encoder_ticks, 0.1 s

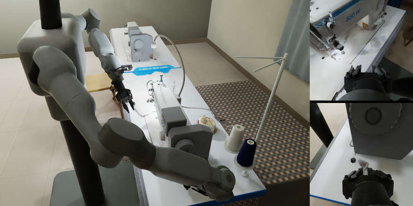R joints -2 32 -61 49 33 32 -75, 448 -361 7, -12 60 -79, 98 20 0, 17. L joints -3 -18 81 -131 -63 31 -16, 279 116 74, 31 -45 -84, -82 -57 1, 36. Camera 191 -940 857, 17 80 -57, 98 -21 0
2028,2413,1357,2606,2428,2411,1190,17,2012,1849,2971,556,1333,2401,1863,36

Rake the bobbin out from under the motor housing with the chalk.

2031,2418,1356,2590,2438,2406,1190,12,2012,1849,2971,556,1333,2401,1863,35
